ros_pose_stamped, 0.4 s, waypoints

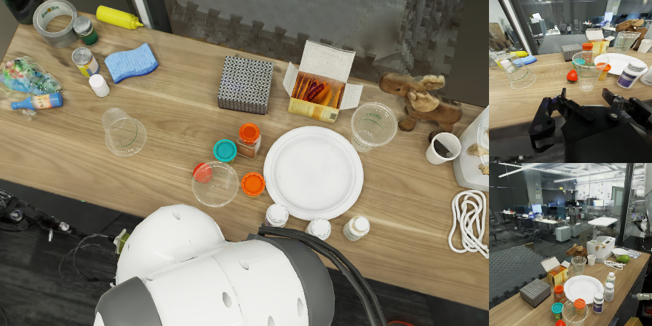R 425 221 60, 91 -12 -40, -16 -99 -5, 81. Camera 259 62 1082, 28 8 -96, 26 -97 0
pose: {position: {x: 0.4254, y: 0.2209, z: 0.0599}, orientation: {x: 0.834, y: -0.081, z: 0.545, w: 0.020}}
gripper: {position: 0.0814}

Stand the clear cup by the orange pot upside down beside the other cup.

pose: {position: {x: 0.4342, y: 0.1930, z: 0.0447}, orientation: {x: 0.838, y: -0.038, z: 0.544, w: 0.024}}
gripper: {position: 0.0816}
